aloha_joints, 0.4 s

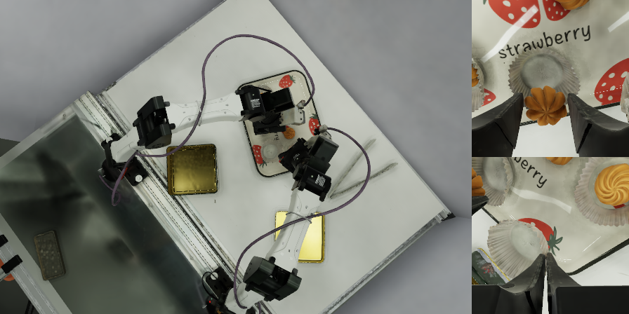R joints 24 131 116 -52 -19 16, 437 -39 92, 20 45 -87, 25 -88 -40, 2. L joints -24 135 119 -54 5 11, 463 88 61, 27 -23 -93, -59 -81 3, 42. Camera 268 -4 957, 5 7 -100, 78 -63 0
[-0.417, 2.350, 2.071, -0.939, 0.093, 0.192, 0.51, 0.414, 2.281, 2.026, -0.905, -0.337, 0.281, 0.03]

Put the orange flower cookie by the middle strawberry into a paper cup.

[-0.419, 2.294, 2.092, -0.930, 0.079, 0.171, 0.30, 0.400, 2.310, 1.948, -0.794, -0.345, 0.281, 0.00]
